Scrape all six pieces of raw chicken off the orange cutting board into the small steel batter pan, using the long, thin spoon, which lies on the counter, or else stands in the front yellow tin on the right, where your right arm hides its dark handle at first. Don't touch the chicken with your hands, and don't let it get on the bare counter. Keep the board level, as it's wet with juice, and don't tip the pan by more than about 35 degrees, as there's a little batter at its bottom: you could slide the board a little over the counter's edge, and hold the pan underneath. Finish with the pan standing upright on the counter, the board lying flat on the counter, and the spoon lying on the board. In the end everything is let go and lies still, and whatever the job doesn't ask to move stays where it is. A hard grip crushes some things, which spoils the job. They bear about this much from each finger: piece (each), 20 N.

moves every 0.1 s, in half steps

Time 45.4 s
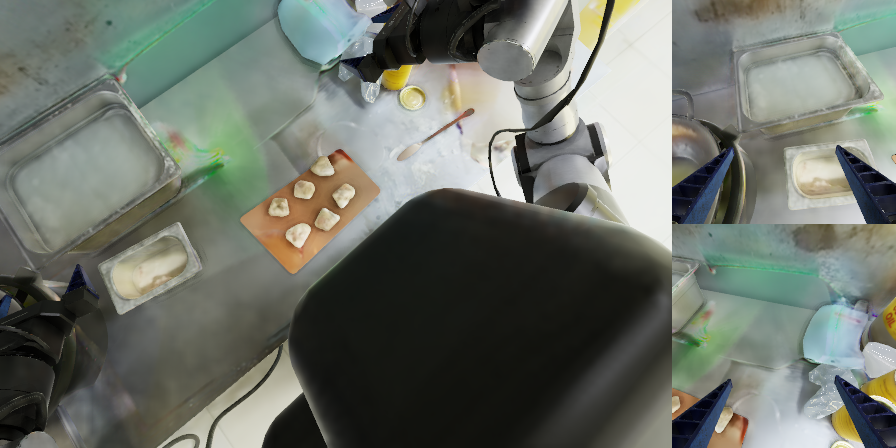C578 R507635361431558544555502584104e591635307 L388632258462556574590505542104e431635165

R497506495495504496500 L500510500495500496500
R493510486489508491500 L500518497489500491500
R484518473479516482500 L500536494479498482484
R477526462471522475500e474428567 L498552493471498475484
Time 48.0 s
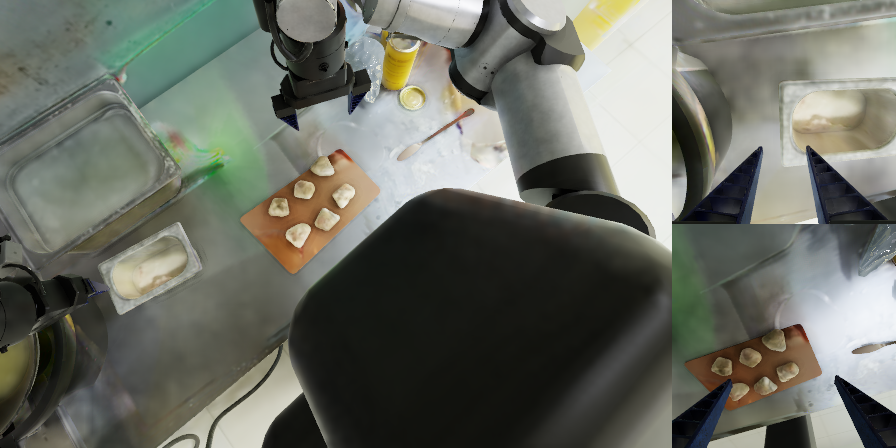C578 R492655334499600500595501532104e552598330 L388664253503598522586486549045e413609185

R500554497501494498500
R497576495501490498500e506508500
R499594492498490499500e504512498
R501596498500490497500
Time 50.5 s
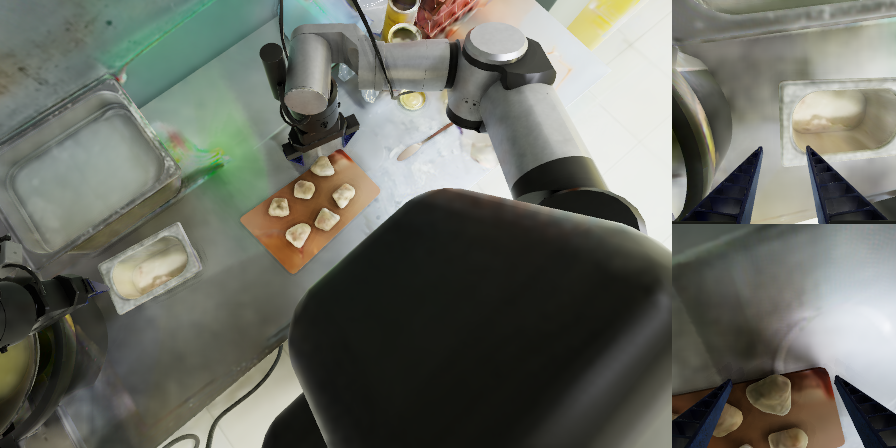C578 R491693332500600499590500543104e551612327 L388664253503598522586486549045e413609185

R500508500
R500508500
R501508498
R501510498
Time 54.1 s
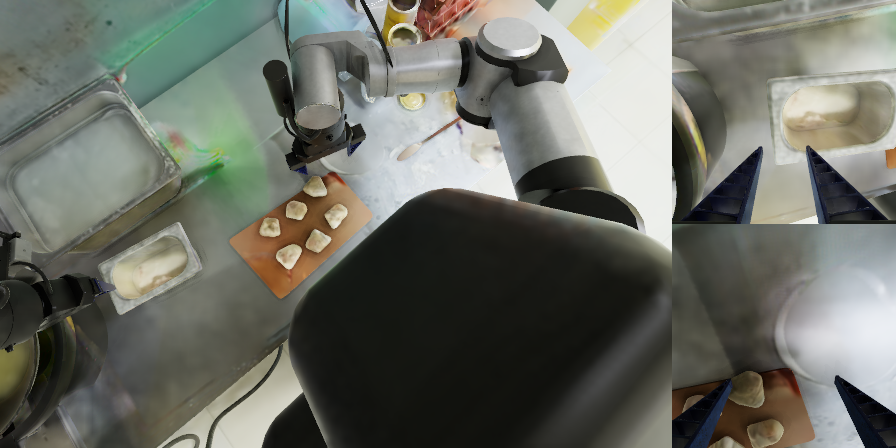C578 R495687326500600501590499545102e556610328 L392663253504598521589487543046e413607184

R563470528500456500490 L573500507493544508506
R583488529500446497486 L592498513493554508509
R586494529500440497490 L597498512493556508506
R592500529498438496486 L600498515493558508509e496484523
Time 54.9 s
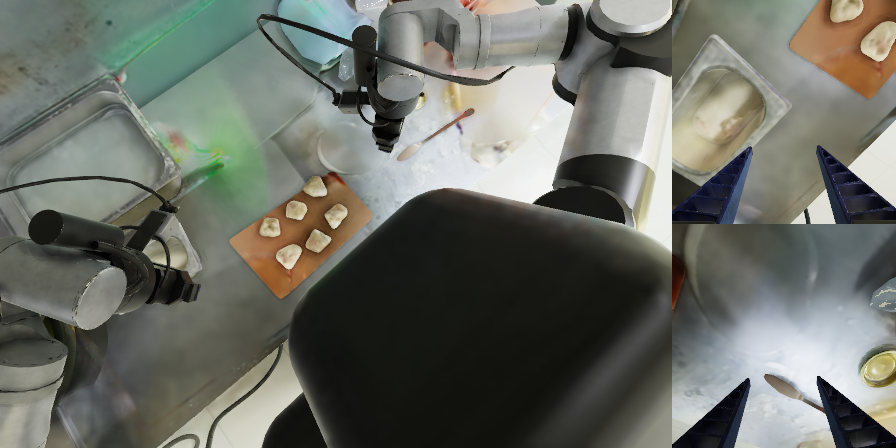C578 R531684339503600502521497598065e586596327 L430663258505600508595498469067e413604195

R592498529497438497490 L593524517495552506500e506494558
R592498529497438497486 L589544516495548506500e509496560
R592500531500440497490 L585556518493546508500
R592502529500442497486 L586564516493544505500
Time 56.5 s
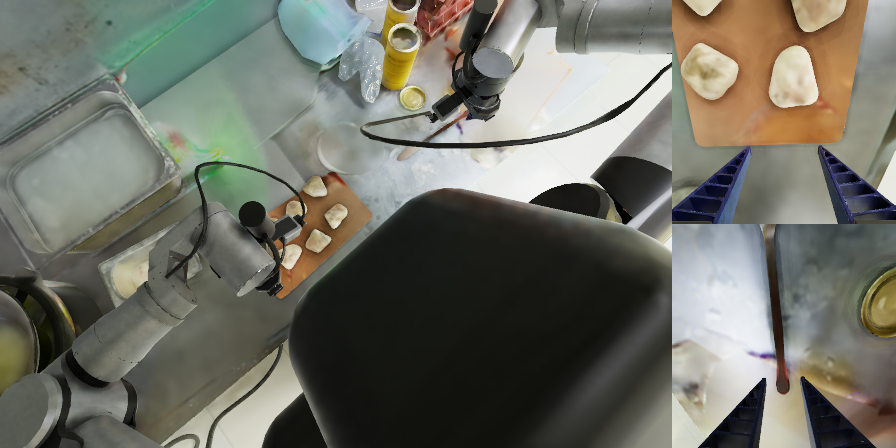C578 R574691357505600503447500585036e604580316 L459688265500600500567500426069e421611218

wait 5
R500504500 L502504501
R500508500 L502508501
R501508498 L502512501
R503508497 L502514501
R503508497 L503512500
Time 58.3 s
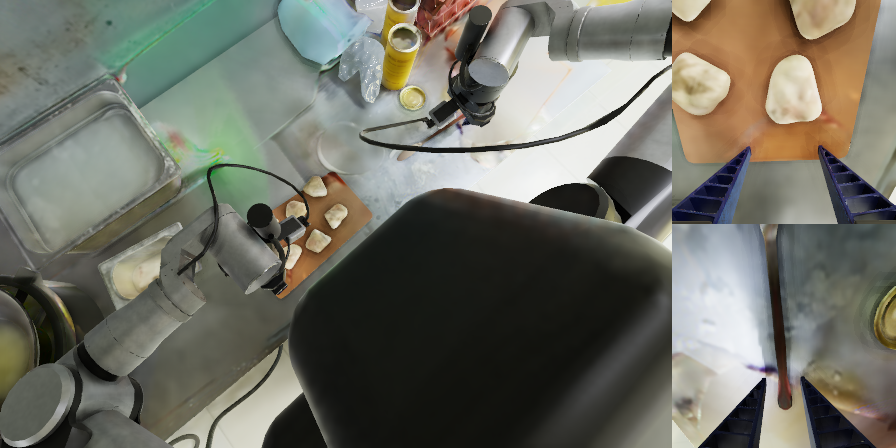C578 R573696356504600503447500585036e604582317 L460694266500600500567500426069e422612219

R503506500 L498508499
R502506501 L500508500
R503508500 L500508500
R500500500 L500500500
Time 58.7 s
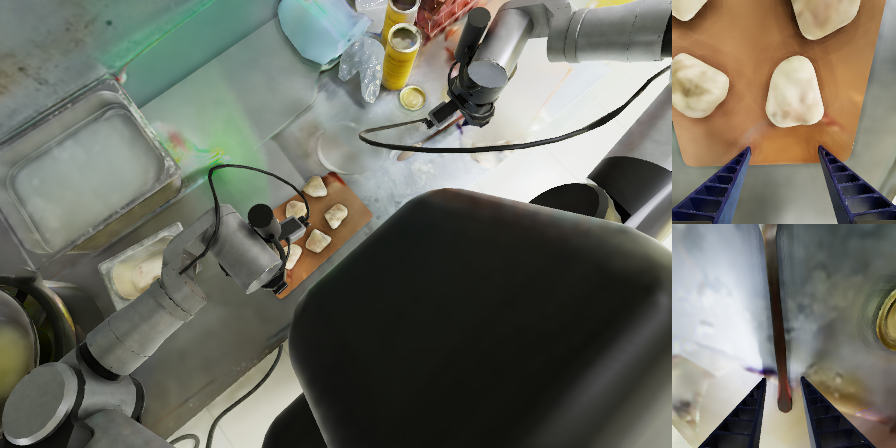C578 R573696356504600503447500585036e604583317 L460695266500600500567500426069e422613219

L500500500
R500498500
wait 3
L499504502
L500506500
L501508498
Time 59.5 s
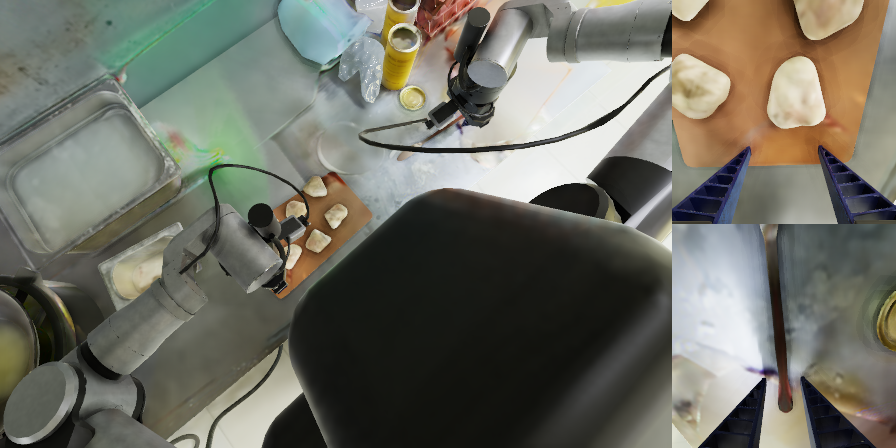C578 R573696356505600503447500585036e604583317 L460695266500600500567500426069e422613219

L501510498
L501510498
L498506493
L496502489
L491500474
L486502459500502500500
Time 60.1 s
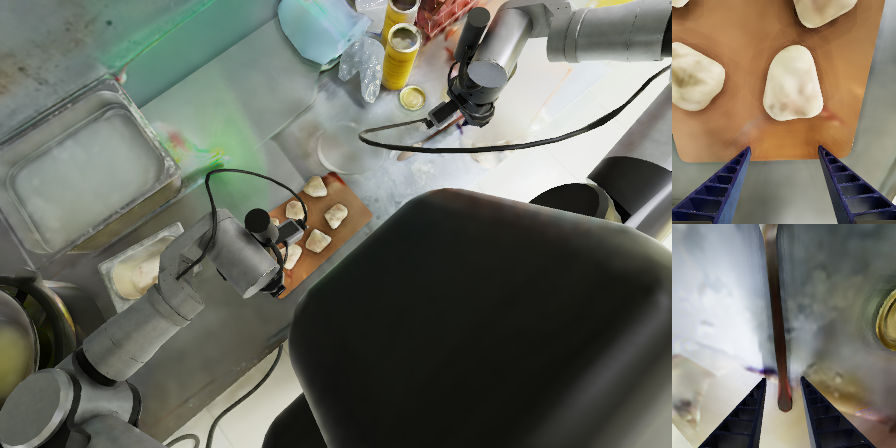C578 R573696356505600503447500585036e604583317 L459695265500600500567500426069e421613218

L482506450
L482510445498504499500
L477510438
L462518409497506500500e472496413
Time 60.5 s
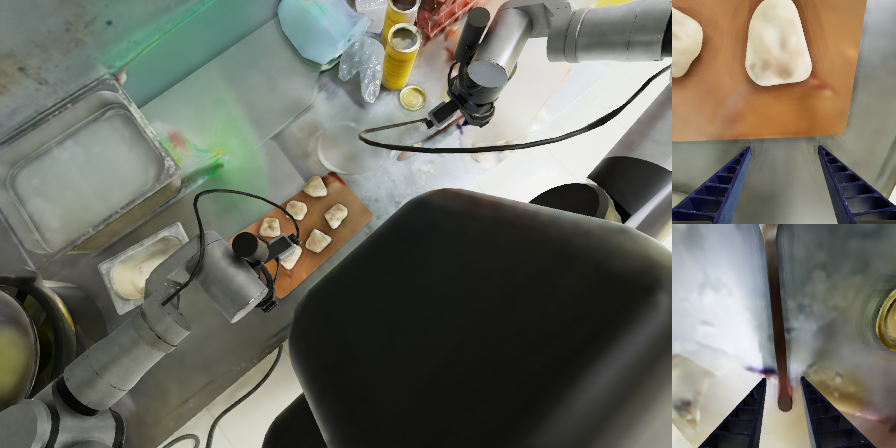C578 R573696356505600503447500585036e604583317 L454695256500600501566501425069e417611208

L466518408
L471510420e482490416
L467510406
L463514402e488482397
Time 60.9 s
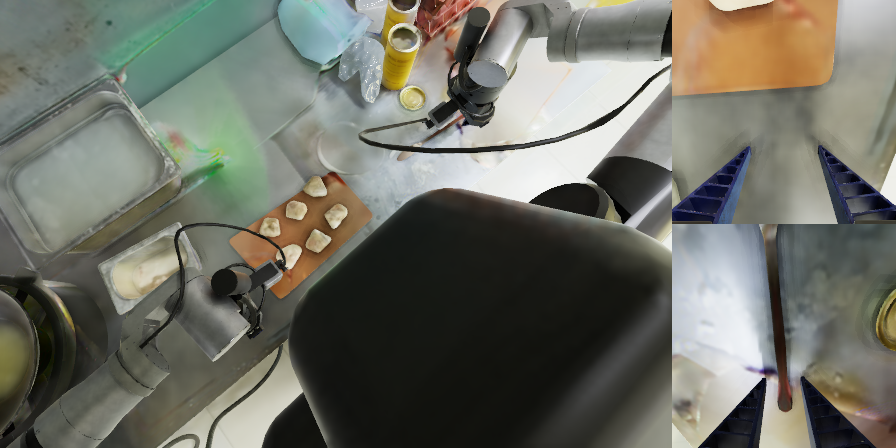C578 R573696356505600503447500585036e604583317 L449695247500600503564503423069e414607197

L461516395493500499500e494482400
L500500500500500500500
L500500500500500500500
L500508494
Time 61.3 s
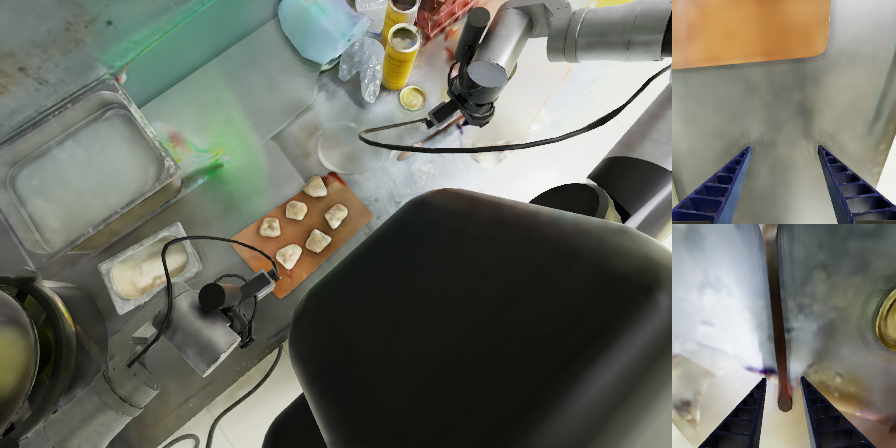C578 R573696356505600503447500585036e604583317 L445695242499600504564503423069e413605191

L504506495
L503500503e502504501
hold
hold
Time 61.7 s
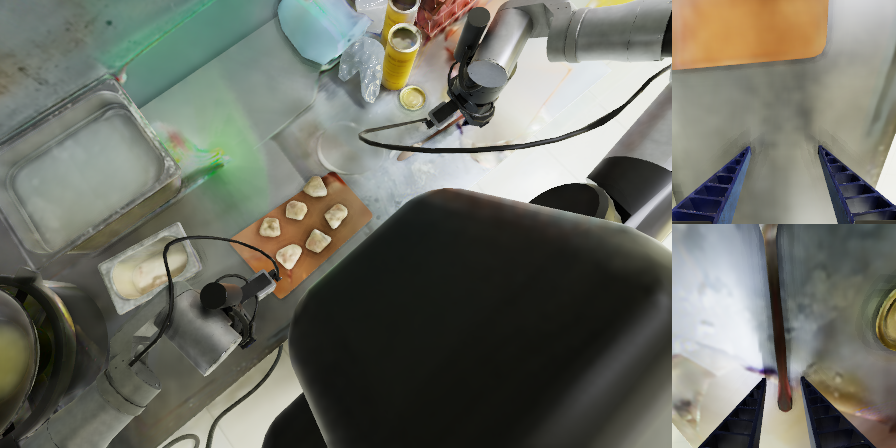C578 R573696356505600503447500585036e604583317 L446695242499600504564503423069e413606191

hold
hold
R500502500500500500464 L500490497500498500500
R500502500500500500464 L497476497500494500500
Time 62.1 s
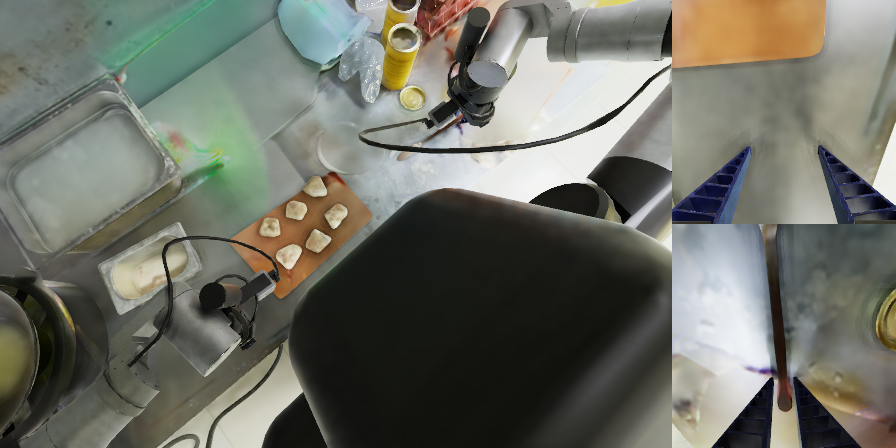C578 R573696356505600503447500585017e604583317 L446694241500600503565502424069e413605190

R500502500500500500478 L490448499501488498500
R501502498500500500488 L484426500503486497500
R501502498500500500488 L473420503504478498500
R498502499500500500488 L468422504505470497500
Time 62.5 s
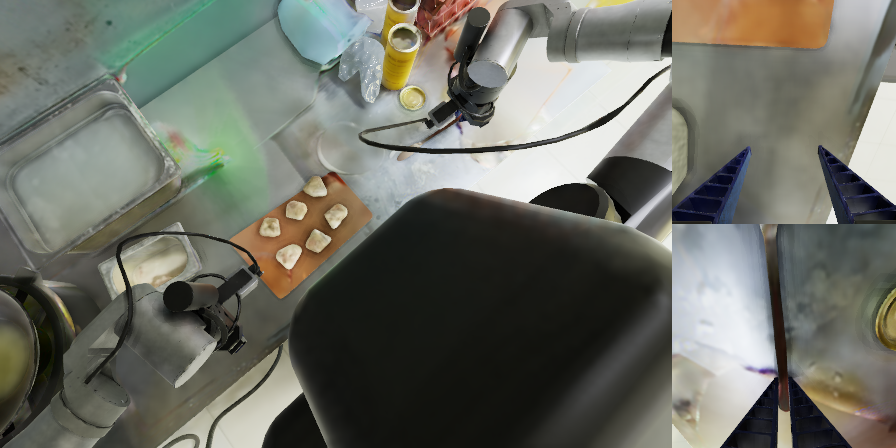C578 R573696356505600503447500585012e604583317 L443680241502600504575501434069e412596185

R498494496500502500490 L454432508507460495491
R495486493499506502490 L441444510507452495491
R477484478500524500490 L433450511507446495486
R459488465500540500490 L430452511508444494490
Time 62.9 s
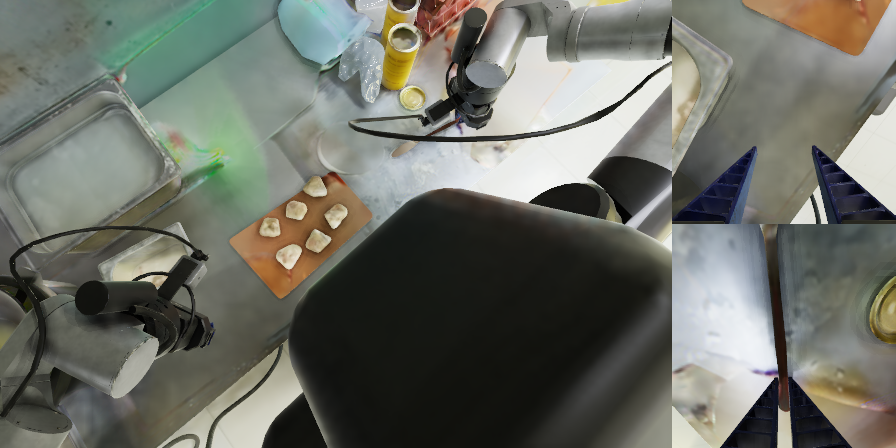C578 R572694354505600503456500590012e604582317 L433670241504600508591499459057e412588178

R441496449499546502490 L424458514508444494489e508486470
R439498448500550500490 L420464516507444492493e504494480
R442502450502546501490 L415476519505446491495
R449504458502540501490 L405484524505446494500
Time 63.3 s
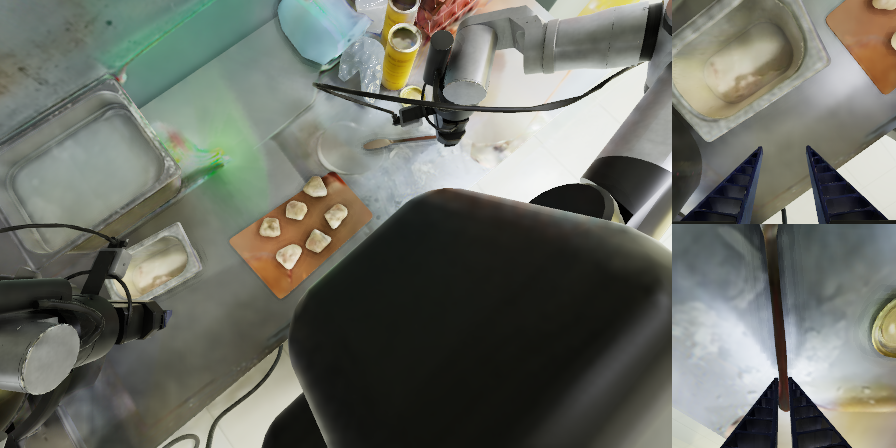C578 R560694343506600501495500600012e601587320 L415663245506599515600494503045e413586174

R470506474499522502490 L404490529505448494500
R485508490499508502490 L402492532505448494500
R496506499500504500518 L405492531505450494500
R500502500500500500518 L410492528507452492500
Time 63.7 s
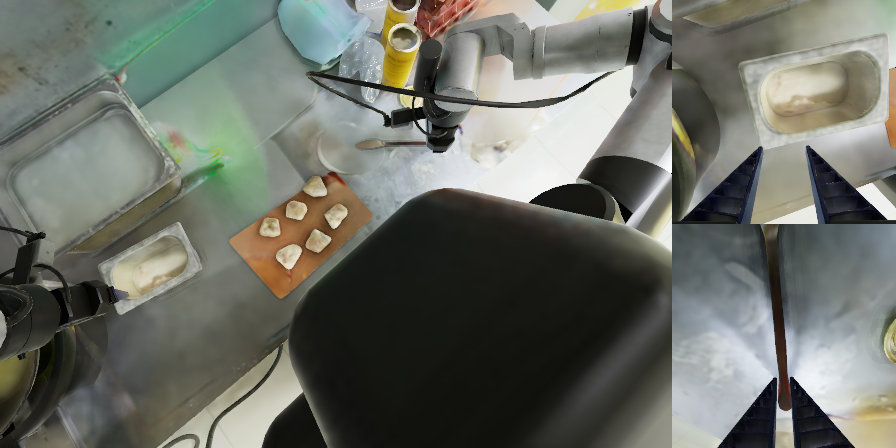C578 R556696341505600500502500600021e600589321 L396662252504598520592488538045e412588178

R502492501500500500514 L435494521504466495500
R500484500 L456496512503478497500
R491466498 L481498507501490498500
R486452498500502500500 L492498501
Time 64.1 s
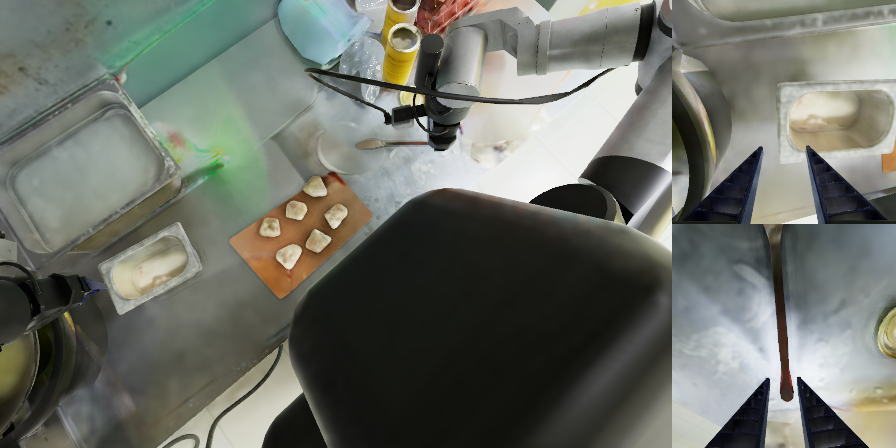C578 R556693340505600499502501600029e600587320 L388661254503597522585486550045e412590182

R461456493502516501509
R444464486502528501509
R414478474500538503518
R399488474503548503514
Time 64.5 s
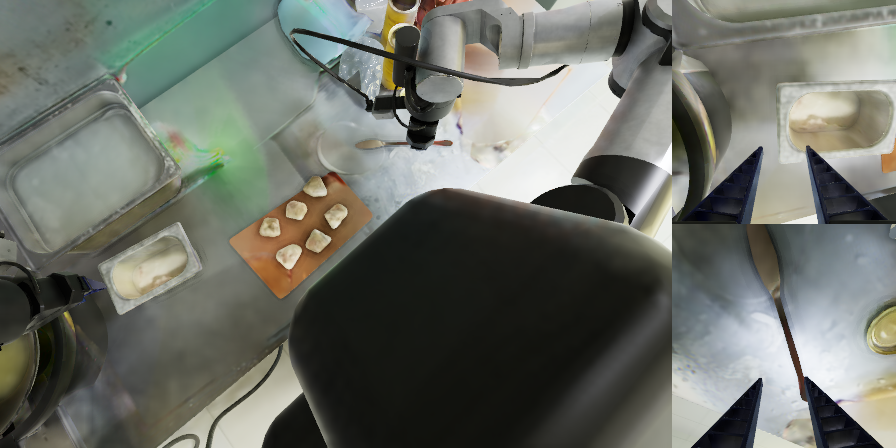C578 R546686337505600499523500597043e595589323 L388661254503597522585486550045e412590182

R389494473503552503520
R392492473502552504514e428566522
R392492473502552504520e423560516
R393494471502554504514
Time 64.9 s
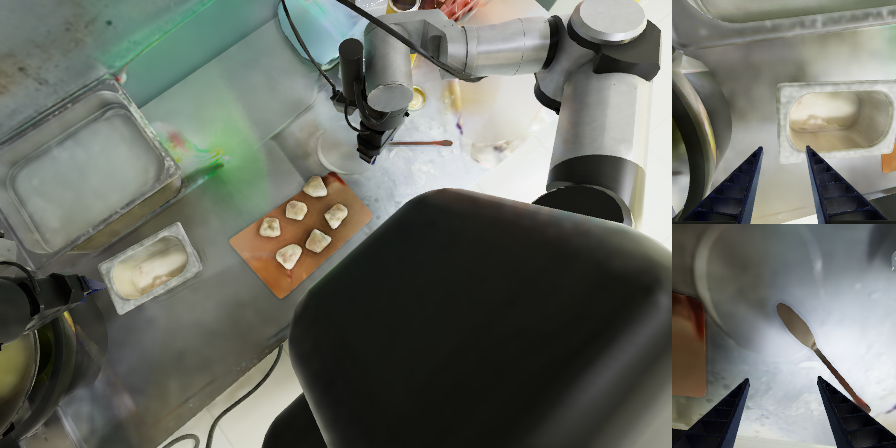C578 R521685330502600499563499578072e578603328 L388661254503597522585486550045e412590182

R392492473503554503521
R394494473502554501514
R397498472502548501518
R404502473502542501511
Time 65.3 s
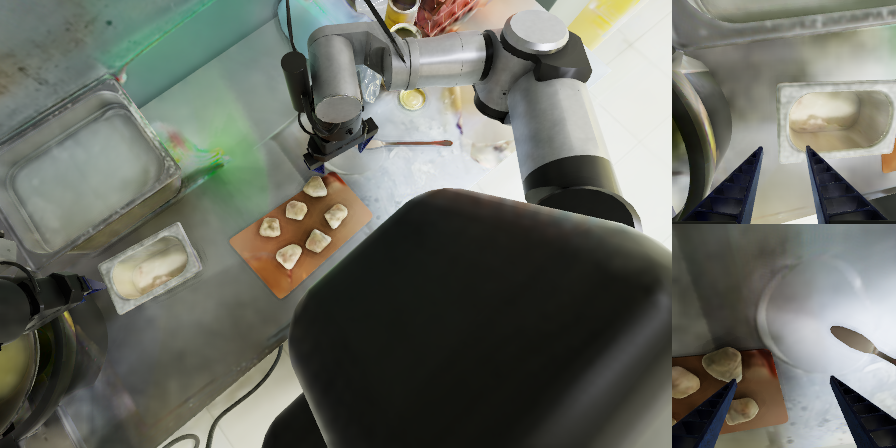C578 R501684324501600500586499552094e562609329 L388661254503597522585486550045e412590182

R426514476502528501509
R442524479502516501500
R465522486500508500500
R479516490e479494497
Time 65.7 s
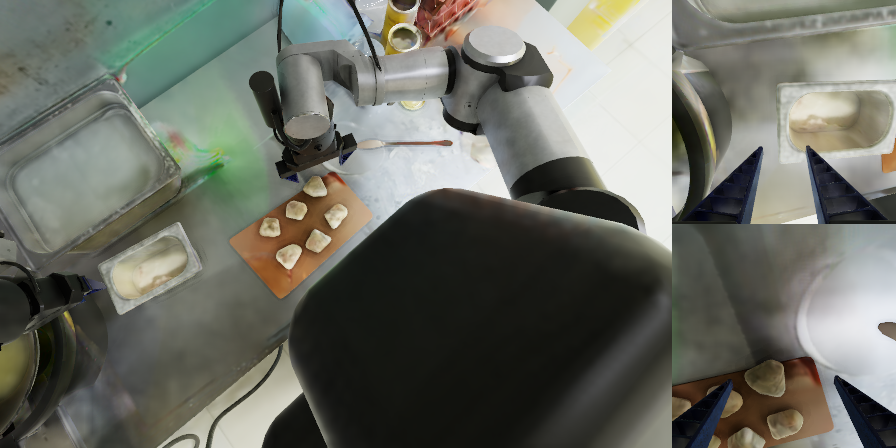C578 R489688319500600500592500539103e550613326 L388661254503597522585486550045e412590182

R491508498e490488502
hold
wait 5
R500504500
R500508500
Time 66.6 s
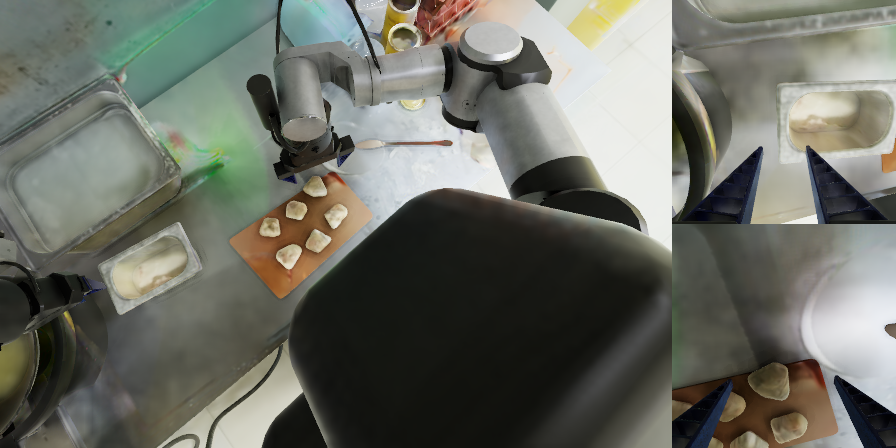C578 R488689319500600500592500538103e549612326 L388661254503597522585486550045e412590182

R500512500
R500512500
R501512498
R501512498
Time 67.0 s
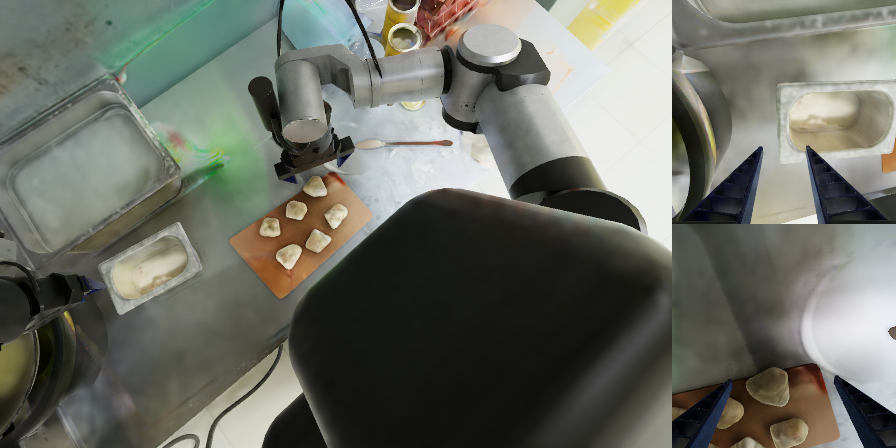C578 R488691319500600500592500538103e549613326 L388661254503597522585486550045e412590182

R500512497
R498512499
R498512499
R501512498
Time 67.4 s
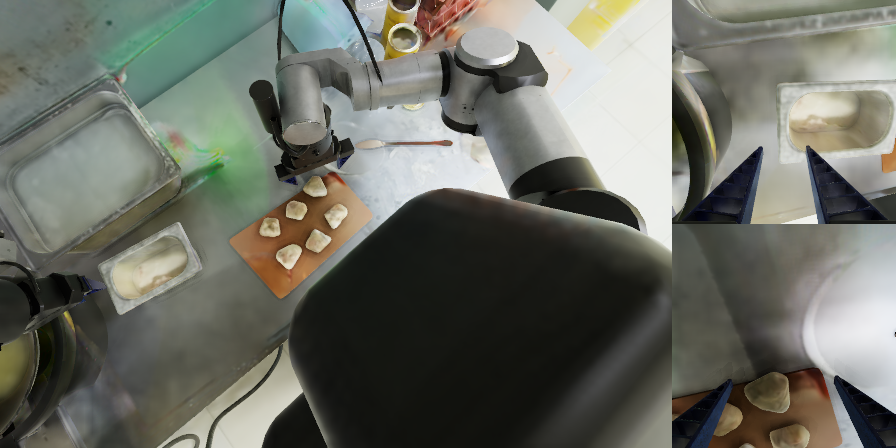C578 R488693319500600500592500538103e549614326 L388661254503597522585486550045e412590182

R500512497
R500512497
R500512497
R501512498
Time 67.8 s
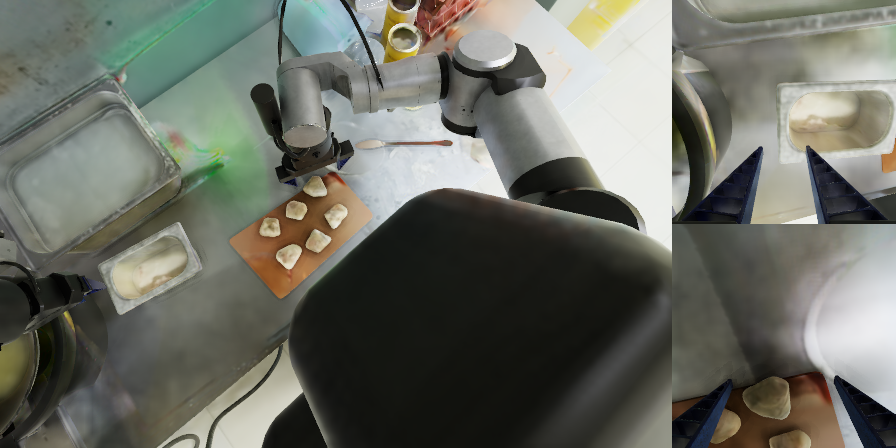C578 R488695319500600500592500538103e549614325 L388661254503597522585486550045e412590182

R501510498
R500508500
R498508499
R500508497
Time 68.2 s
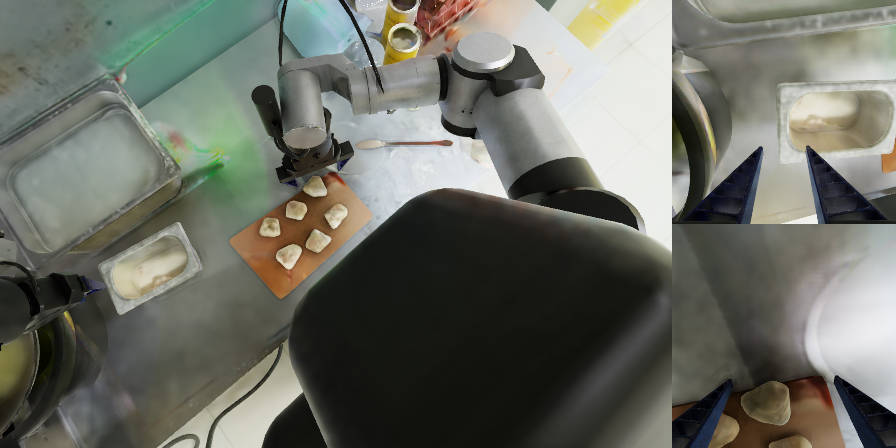C578 R488696319500600500592500538103e549615325 L388661254503597522585486550045e412590182

R500508497
R501508498
R500500500
hold
R500498500
hold
R501498496
R502498491
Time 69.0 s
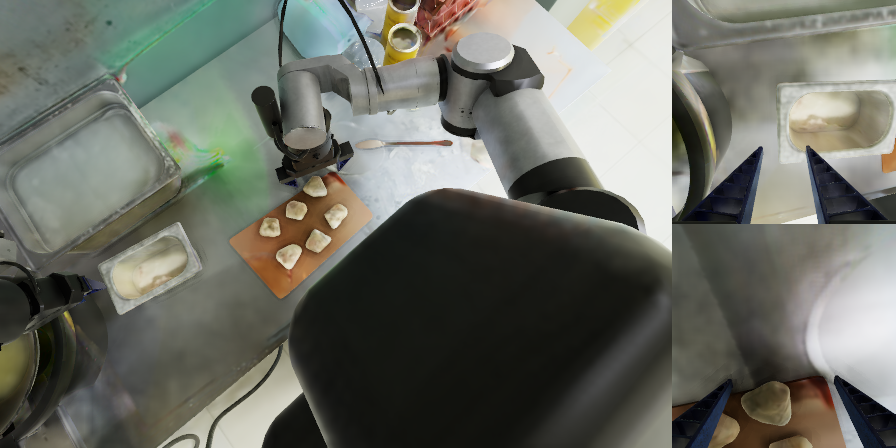C578 R487696319500600500592500538103e549615325 L388661254503597522585486550045e412590182

R502500491
R502500491
R503500490
R502502489
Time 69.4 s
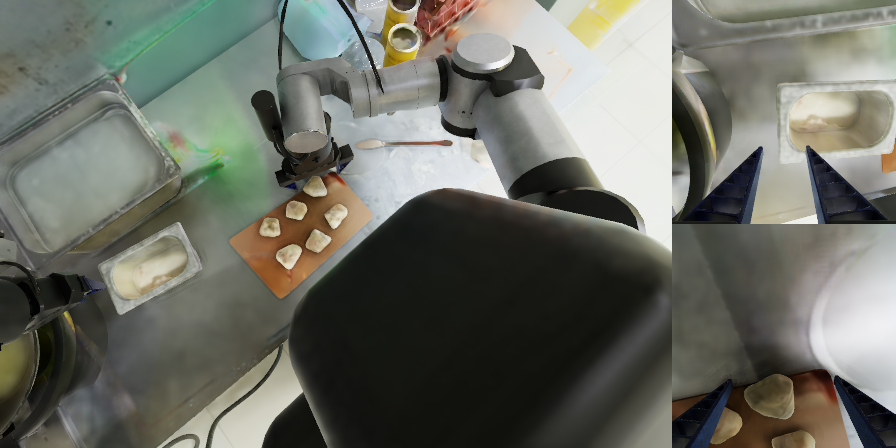C578 R487696317500600500592500538103e549615325 L388661254503597522585486550045e412590182

R502502489
R502502486
R502502486
R499502486
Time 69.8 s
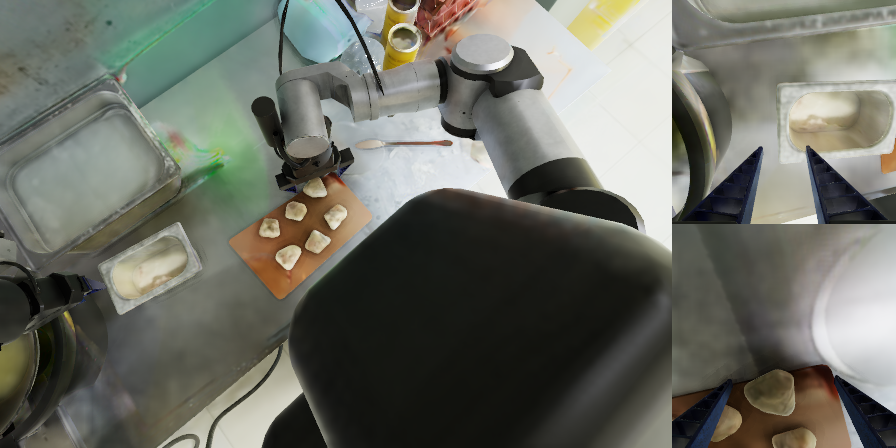C578 R487696315500600500593500538103e549616325 L388661254503597522585486550045e412590182

R498502487
R496500486
R496500486
R496500486
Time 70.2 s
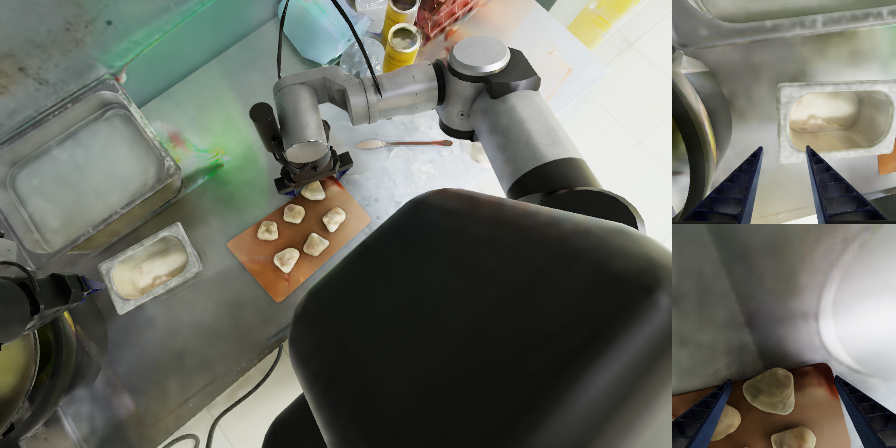C578 R487696313500600500593500538103e548616325 L388661254503597522585486550045e412590182

R498500487
R496500486
R496500486
R496500486500500500500
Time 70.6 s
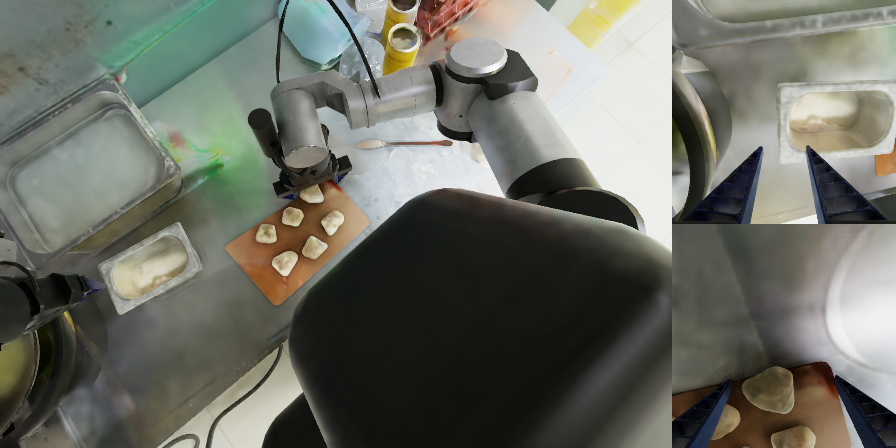C578 R486696311500600500593500537103e547616324 L388661254503597522585486550045e412590182

R496500486
R496500486
R496500486
R498500487
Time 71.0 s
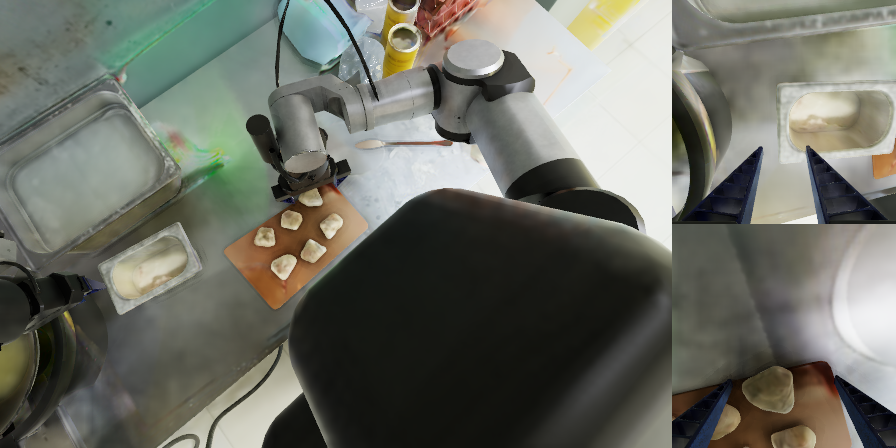C578 R486696309500600500593500537103e546617324 L388661254503597522585486550045e412590182

R496500486
R495500488
R496500486
R498500487500500500500
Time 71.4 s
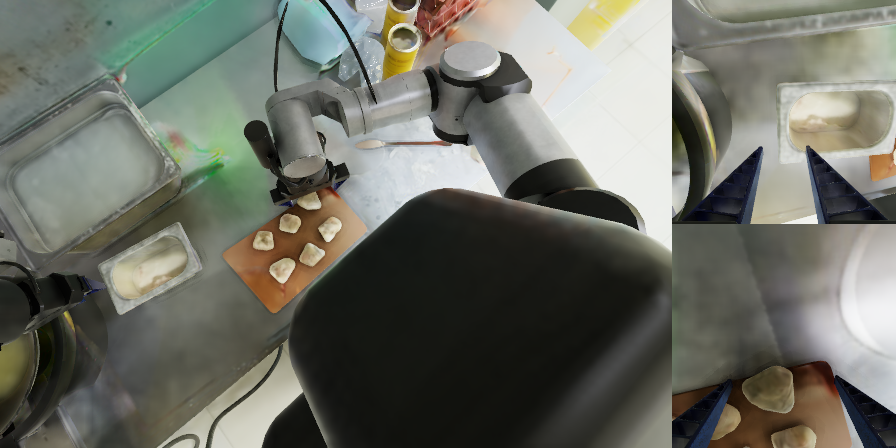C578 R485696307500600500593500537103e545617323 L388661254503597522585486550045e412590182

R496500486
R496500486
R496500486
R495500488
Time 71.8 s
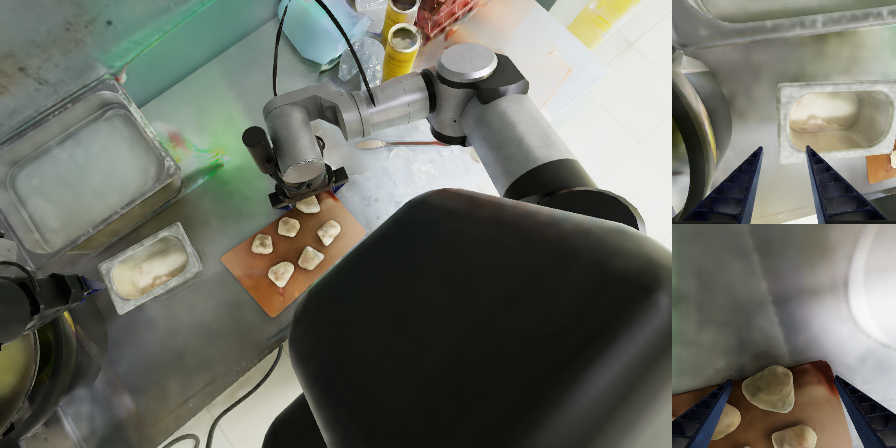C578 R484696305500600500593500537103e544618323 L388661254503597522585486550045e412590182

R495500488
R496500486500500500500
R498500487
R496500486e493492502
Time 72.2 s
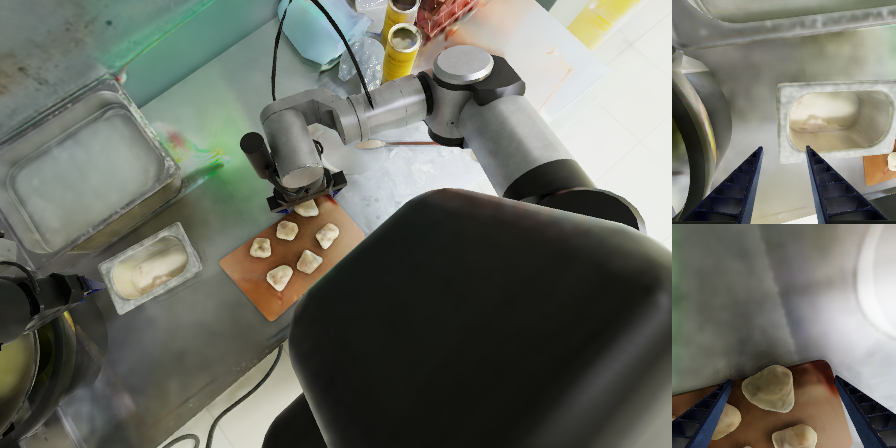C578 R483696303500600500593500536103e543618323 L388661254503597522585486550045e412590182

R495500488e492492501
R495500488
R495500488
R498500490
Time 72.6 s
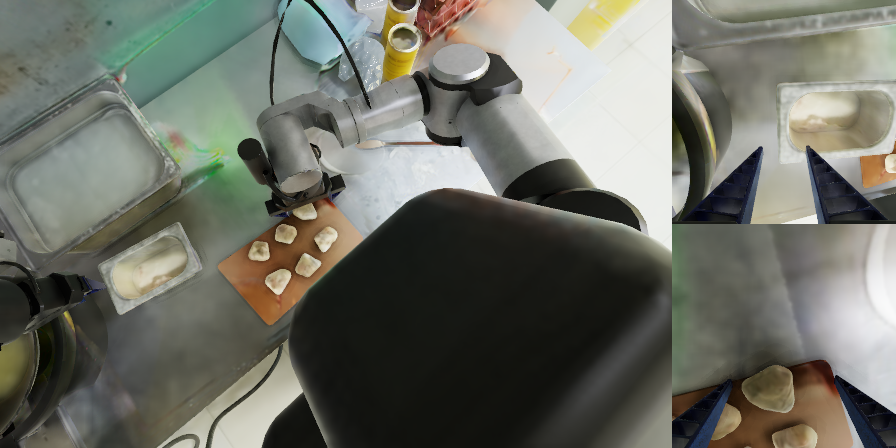C578 R483696301500600500593500536103e542617322 L388661254503597522585486550045e412590182

R498500490
R496500489
R495500488
R495500488
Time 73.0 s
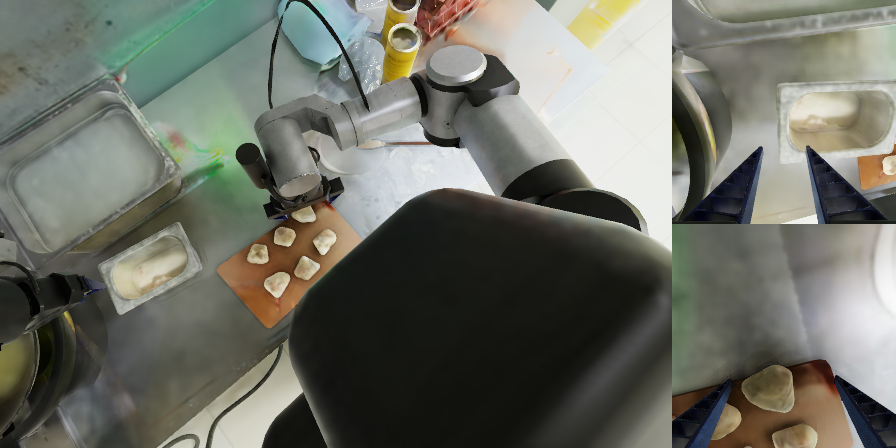C578 R482696299500600500593500536103e541617322 L388661254503597522585486550045e412590182

R495500488500500500500
R495500488
R495500488
R495500488
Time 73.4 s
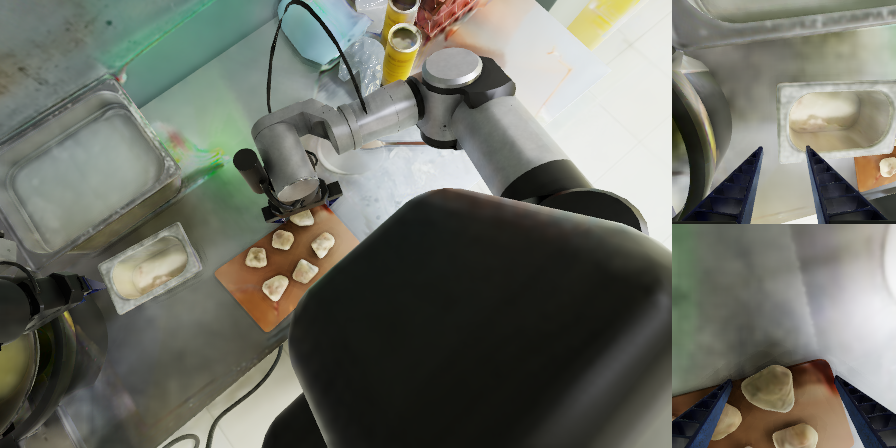C578 R481696297500600500593500536103e540618321 L388661254503597522585486550045e412590182

R495500488
R495500488
R495500488
R495500488
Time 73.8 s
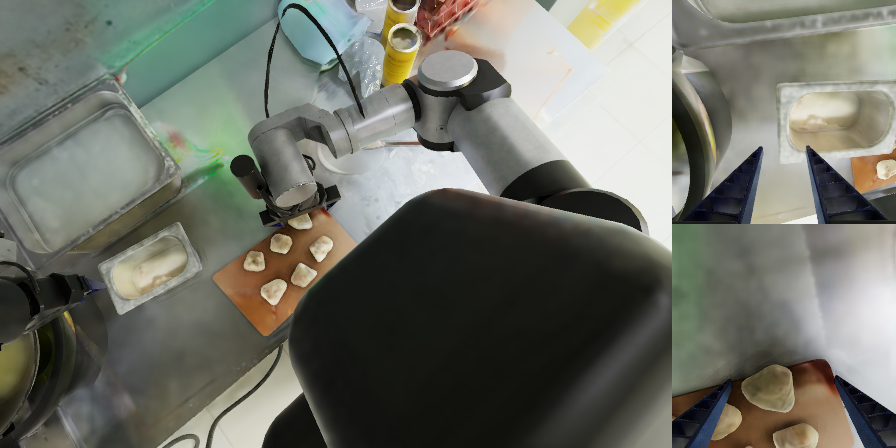C578 R480696295500600500593500536103e538618321 L388661254503597522585486550045e412590182

R496500489
R495500490e492492501
R497500492e493490502
R497498492
